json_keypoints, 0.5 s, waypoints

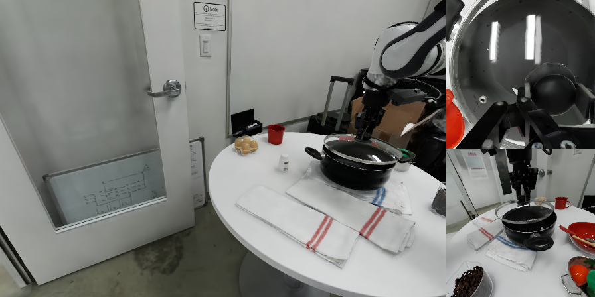R 596 -104 183, -3 2 -100, 13 99 1, 46. Camera 320 711 493, 72 -52 -46, -59 -81 1
{"arm": {"points": [599.2, -106.2, 303.0, 591.1, -137.2, 182.7, 600.0, -71.5, 183.5]}}

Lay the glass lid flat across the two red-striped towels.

{"arm": {"points": [603.5, -105.7, 318.6, 601.1, -119.1, 198.6, 605.1, -92.8, 198.6]}}
